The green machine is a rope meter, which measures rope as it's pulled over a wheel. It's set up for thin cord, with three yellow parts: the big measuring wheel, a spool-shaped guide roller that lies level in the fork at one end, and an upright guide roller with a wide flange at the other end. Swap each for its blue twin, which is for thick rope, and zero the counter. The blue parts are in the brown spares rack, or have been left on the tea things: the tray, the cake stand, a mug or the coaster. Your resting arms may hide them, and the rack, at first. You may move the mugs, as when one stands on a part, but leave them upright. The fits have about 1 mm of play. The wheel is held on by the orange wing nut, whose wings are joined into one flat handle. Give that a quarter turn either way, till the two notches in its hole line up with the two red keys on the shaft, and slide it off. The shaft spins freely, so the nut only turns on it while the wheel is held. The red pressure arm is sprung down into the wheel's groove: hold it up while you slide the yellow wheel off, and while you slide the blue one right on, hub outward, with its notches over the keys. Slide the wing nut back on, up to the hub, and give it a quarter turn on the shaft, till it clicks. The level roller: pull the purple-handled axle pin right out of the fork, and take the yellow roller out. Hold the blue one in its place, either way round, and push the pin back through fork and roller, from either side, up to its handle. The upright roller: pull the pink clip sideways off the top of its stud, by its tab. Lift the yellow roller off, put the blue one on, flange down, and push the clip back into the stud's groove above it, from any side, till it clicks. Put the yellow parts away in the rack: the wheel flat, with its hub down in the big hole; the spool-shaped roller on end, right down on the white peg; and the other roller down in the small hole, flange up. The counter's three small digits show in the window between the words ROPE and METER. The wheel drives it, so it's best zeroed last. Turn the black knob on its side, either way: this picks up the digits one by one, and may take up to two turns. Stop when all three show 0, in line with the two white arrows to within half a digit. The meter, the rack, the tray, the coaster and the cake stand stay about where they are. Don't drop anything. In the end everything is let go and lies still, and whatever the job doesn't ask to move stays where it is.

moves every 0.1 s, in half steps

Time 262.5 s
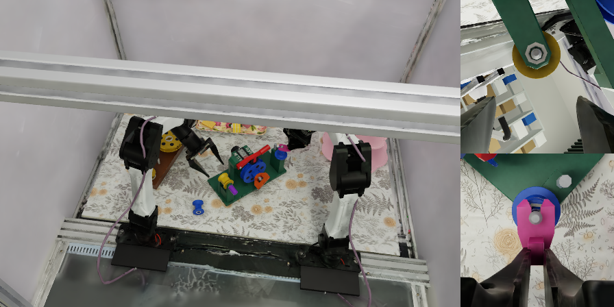C552 R547779476439578516526500597011 L484785456563569464576458550060

R498496501501500502522
R500498500500500500520
R509508499
R510510498500502493500
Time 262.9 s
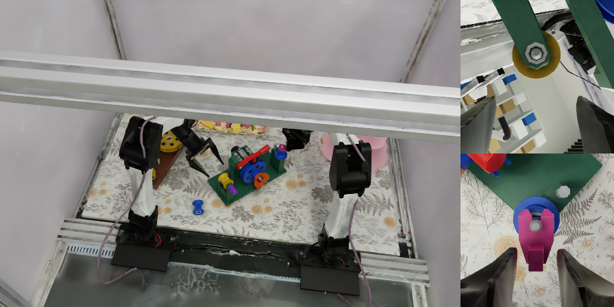C552 R545777477436575517525500597031 L484785456563569464576458550060

R510510498500502493500
R510510498500502493500
R520486493497504492500
R528462488495506493500
R517446461502508496500 L509506499501498502495
R503440439510510500500 L518514497501498502495
